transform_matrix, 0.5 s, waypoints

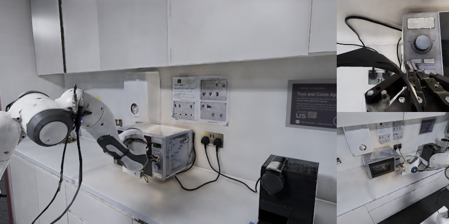R 771 -63 142, 89 -11 -44, 13 99 1, 0. Camera -96 -770 551, 80 59 -13, 59 -81 -1
matrix: -0.439 0.128 0.889 0.771 0.061 0.992 -0.112 -0.063 -0.896 0.005 -0.444 0.142; gripper: 0.000

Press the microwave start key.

matrix: -0.469 0.110 0.876 0.772 0.051 0.994 -0.097 -0.054 -0.882 -0.001 -0.472 0.124
